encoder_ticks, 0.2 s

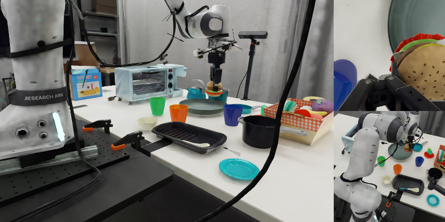R joints -3 35 -4 -97 6 134 35, 678 -67 132, 2 3 -100, 70 71 3, 63. Camera -133 -615 296, 66 70 -28, 73 -68 0
2014,2448,2007,946,2112,3574,2451,63

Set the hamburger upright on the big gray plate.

2031,2549,2019,1079,2074,3532,2399,23
